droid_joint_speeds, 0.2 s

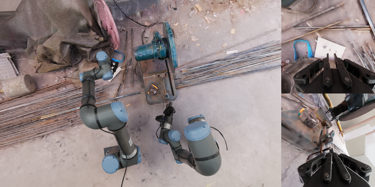R joints 9 -110 -151 -75 36 96, 328 -178 155, 88 -41 -24, 0 -50 87, 0. L joints -84 -134 -83 -53 90 125, 717 268 103, 0 0 -100, -87 50 0, 20. Camera 252 84 1467, 15 -3 -99, -18 -98 0

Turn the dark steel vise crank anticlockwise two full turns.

[-0.03, 0.05, 0.15, -0.18, -0.03, -0.02, 1.00, 0.00, 0.00, 0.00, 0.00, 0.00, 0.00, 0.77]
